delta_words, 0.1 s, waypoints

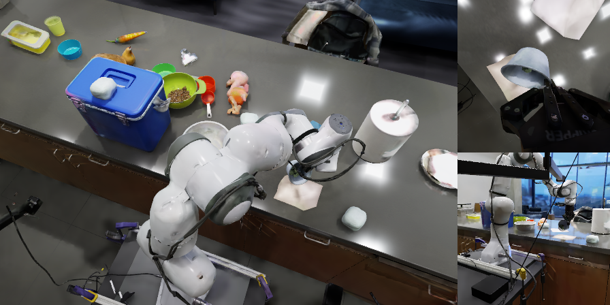R 312 1036 559, -1 99 13, 77 -8 64, 5. Camera 1141, 0 86 52, 100 0 0

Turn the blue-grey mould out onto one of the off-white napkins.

R right 6 up 1 near 10 tipaway 17 ccw 2 tipleft 5 close 5
